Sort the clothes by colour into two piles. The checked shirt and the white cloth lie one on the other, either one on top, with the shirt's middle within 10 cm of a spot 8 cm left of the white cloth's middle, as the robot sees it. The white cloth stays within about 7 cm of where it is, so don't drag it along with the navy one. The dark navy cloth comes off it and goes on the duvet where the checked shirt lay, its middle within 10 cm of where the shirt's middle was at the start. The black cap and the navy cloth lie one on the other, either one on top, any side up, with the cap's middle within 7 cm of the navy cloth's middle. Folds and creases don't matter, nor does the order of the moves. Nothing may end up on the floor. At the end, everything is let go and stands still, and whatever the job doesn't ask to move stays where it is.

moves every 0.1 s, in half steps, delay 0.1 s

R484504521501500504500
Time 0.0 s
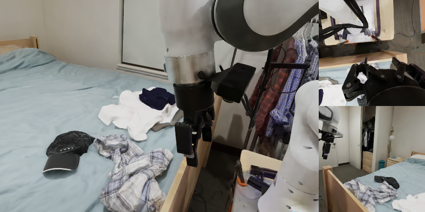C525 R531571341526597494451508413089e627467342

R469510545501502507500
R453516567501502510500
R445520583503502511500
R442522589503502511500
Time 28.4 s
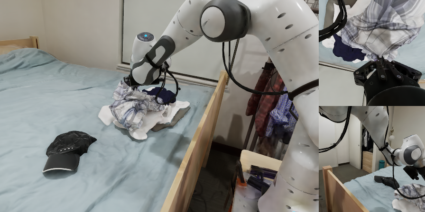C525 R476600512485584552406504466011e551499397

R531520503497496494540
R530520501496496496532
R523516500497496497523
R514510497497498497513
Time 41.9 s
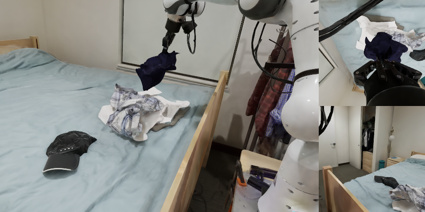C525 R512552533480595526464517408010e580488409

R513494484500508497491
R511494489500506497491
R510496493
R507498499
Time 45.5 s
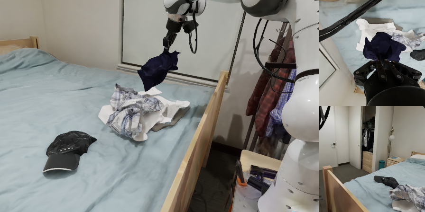C525 R513551531482595526461517410009e580487407

hold
hold
hold
hold
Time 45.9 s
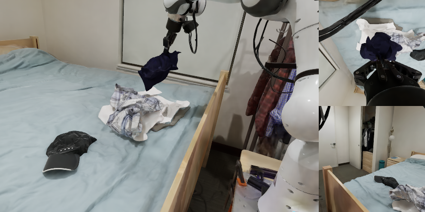C525 R513551531482595526461517410009e580487407

hold
hold
hold
hold
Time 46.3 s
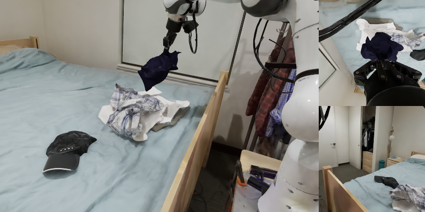C525 R513551531482595526461517410009e580487407

hold
hold
hold
hold
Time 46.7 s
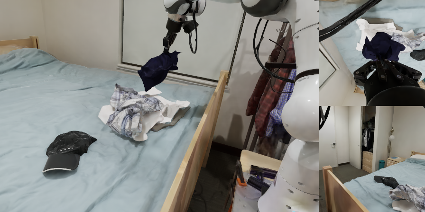C525 R513551531482595526461517410009e580487407

hold
hold
hold
hold
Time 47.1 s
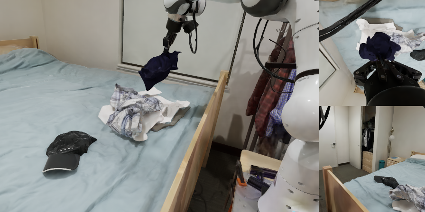C525 R513551531482595526461517410009e580487407

hold
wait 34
R493488476500508500491
R487478451501516501491
R482468425500524503491
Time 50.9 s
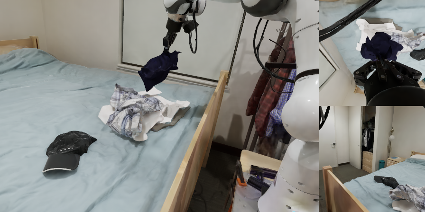C525 R513550530482595526458516411009e580485405

R480462410501528501491
R483462404504530501491
R493474425506524500491
R497480426506526500491
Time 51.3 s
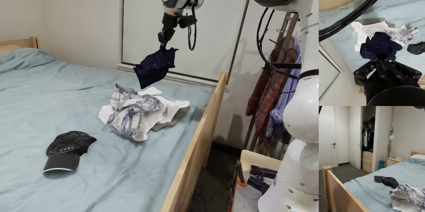C525 R507544517484595527448515416009e581479397

R499484425506528503491
R494484418506532503491
R496488431506526503491
R493488428507528501491
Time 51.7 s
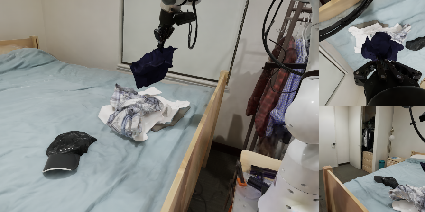C525 R504541506486595529437514423009e582473389

R491490426508532500491
R489492424510536501491
R484496417508538503491
R482498414508540503491
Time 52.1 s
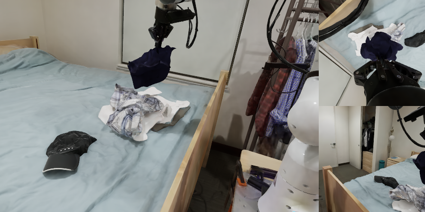C525 R501539494491594532426516435009e584470381

R486500418508538503491
R484502417508538503491
R484506414507538501491
R484506414507538501491
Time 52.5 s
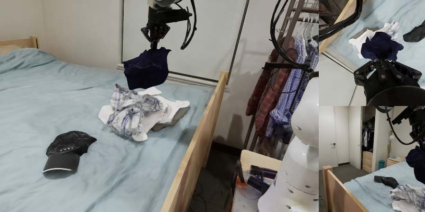C525 R497539481496593536415516450009e585467374

R484506411507538501491
R483504410507540501491
R484504414507538501491
R483504415507538501491
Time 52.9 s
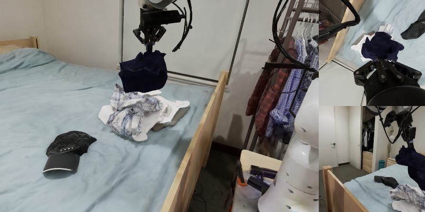C525 R493540467503592538407517467009e585466370

R482504417507540501491
R482504419506538500491
R480506418506538500491
R477506418507540501491
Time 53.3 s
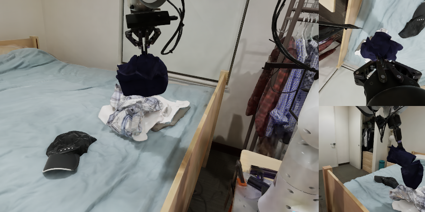C525 R489541453510592539402516485009e585466367

R477504424507538501491
R474510426508540500491
R473518428508542500491
R473520442507536501491
